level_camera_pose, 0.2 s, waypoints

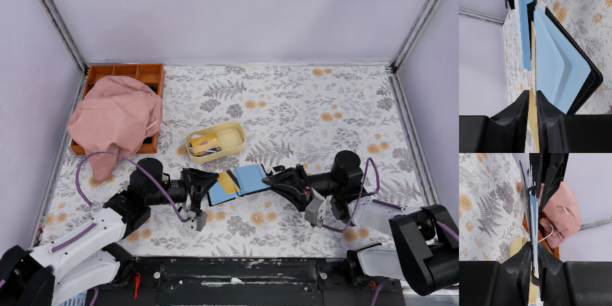R 83 792 363, -99 1 -17, -8 -91 40, 8. L -52 805 384, 94 27 20, -15 87 -46, 8. Camera 964, -1 87 50, 100 2 0
R521698341401501483492409540008 L487701346594527520485587454008

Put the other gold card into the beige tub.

R521698340402501481491408539000 L489701344596525516485587454000
